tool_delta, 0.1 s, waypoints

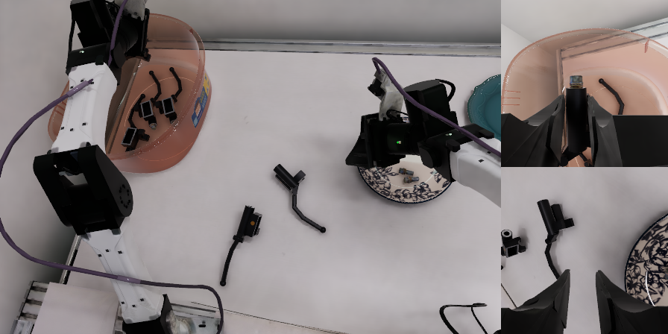R 93 752 356, -65 64 40, 75 52 40, 25. L -367 643 653, 6 47 88, 91 34 -24, 22. Camera 876, -15 90 42, 99 16 0

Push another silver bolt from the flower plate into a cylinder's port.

R498525495487506493499 L486478514511498497478
